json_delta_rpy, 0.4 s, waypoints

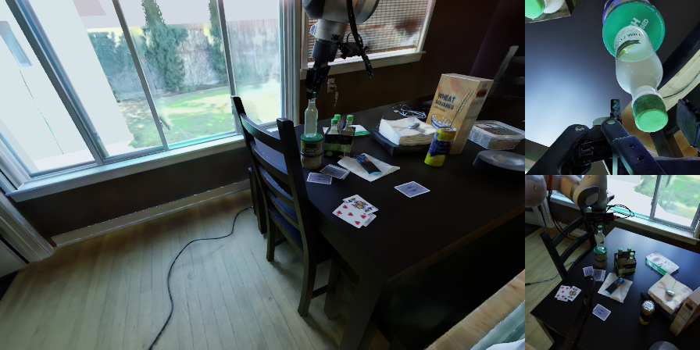R 736 -136 285, 20 14 -97, -51 86 2, 50. Camera 84 342 462, 78 -31 -54, -41 -91 -8

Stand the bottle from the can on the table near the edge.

{"arm": {"position": {"x": -0.8, "y": 0.0, "z": -1.9}, "rotation": {"roll": -0.6, "pitch": -1.0, "yaw": -0.4}}}
